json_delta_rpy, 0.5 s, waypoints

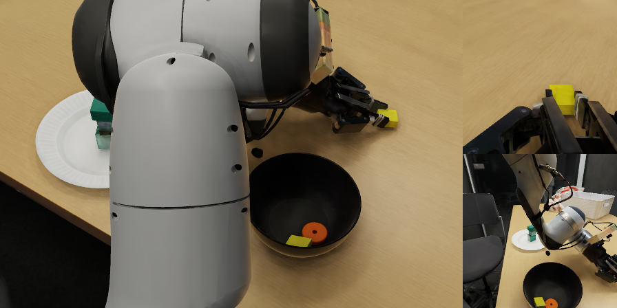R 536 -400 22, -24 -89 -39, -97 25 0, 27. Camera -187 2 856, 63 -13 -77, -20 -98 0

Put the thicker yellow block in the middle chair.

{"arm": {"position": {"x": 2.3, "y": -0.2, "z": -0.9}, "rotation": {"roll": -1.0, "pitch": 0.1, "yaw": -0.3}, "grip": 0.00}}
